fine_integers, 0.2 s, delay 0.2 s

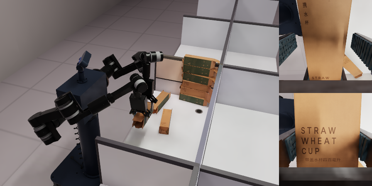R 472 -13 214, 1 21 -98, 100 8 3, 61. L 465 67 238, 4 -14 -99, 100 7 3, 83. Base. Head 23 42. Camera 993 -1204 1304, -34 75 -56, 91 41 0
47234,-1282,21395,-20357,-22055,-2451,6144,46468,6714,23832,20584,21978,-1174,8258,0,0,0,4094,7407

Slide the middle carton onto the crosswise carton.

47226,-1279,21389,-20359,-22048,-2456,6020,46568,6339,20838,20617,21990,-1220,8440,1,-1,1,4082,7390
